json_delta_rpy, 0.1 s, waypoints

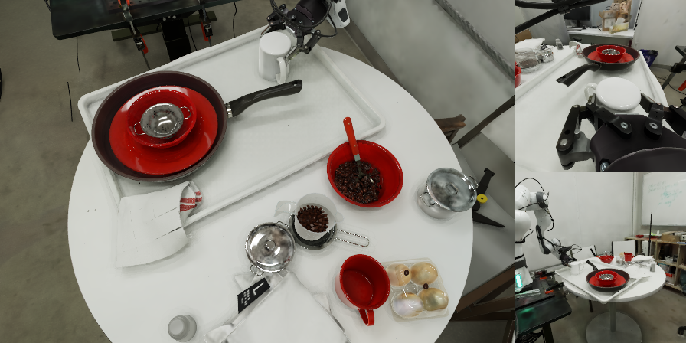R 411 218 77, 36 -86 -37, -92 -40 2, 88. Camera 1028 -34 688, -43 15 -89, 31 95 1

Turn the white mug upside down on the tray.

{"arm": {"position": {"x": -21.9, "y": 57.2, "z": 56.9}, "rotation": {"roll": 0.2, "pitch": -0.5, "yaw": -0.1}}}
